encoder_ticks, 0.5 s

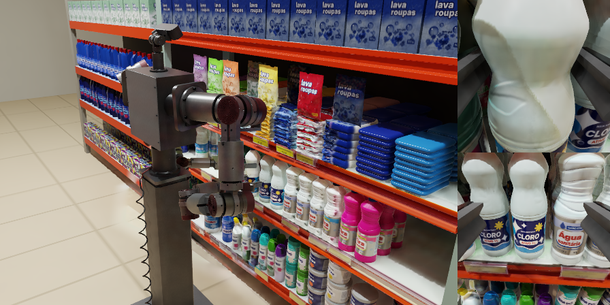R joints 79 -83 -153 -82 86 -75 -68, 248 -232 191, 99 8 -14, 8 -100 -1, 76. L joints 62 107 11 -44 56 77 -123, 406 -32 171, 93 -35 -10, -36 -93 0, 65. Camera -766 -1443 892, 55 76 -34, 81 -59 0
2948,1100,304,1111,3027,1200,1273,76,2750,3270,2174,1547,2688,2926,648,65

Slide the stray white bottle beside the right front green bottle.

2948,1103,301,1116,3026,1197,1281,77,2732,3287,2198,1577,2651,2934,630,25
